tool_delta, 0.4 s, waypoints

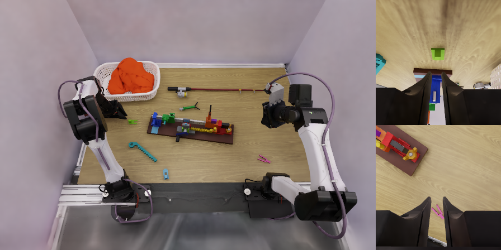R 321 727 435, -29 76 58, 90 0 44, 18. L -317 880 544, 27 96 -2, 0 2 100, 16. Camera 938, 0 87 49, 100 -1 0

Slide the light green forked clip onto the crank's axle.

R500500500500500500501 L501502526499500501510
